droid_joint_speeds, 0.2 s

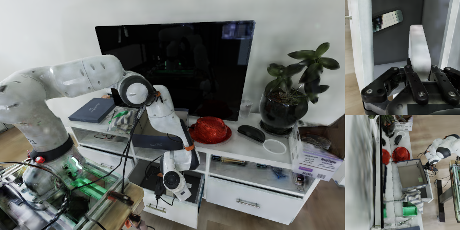R joints -39 84 -10 -93 111 140 -71, 346 -328 302, 51 18 -84, 83 17 54, 26. Camera -185 -631 1190, 72 43 -55, 48 -88 -7

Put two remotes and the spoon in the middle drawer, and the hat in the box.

[0.16, 0.16, 0.01, 0.16, 0.05, 0.20, 0.02, 1.00]
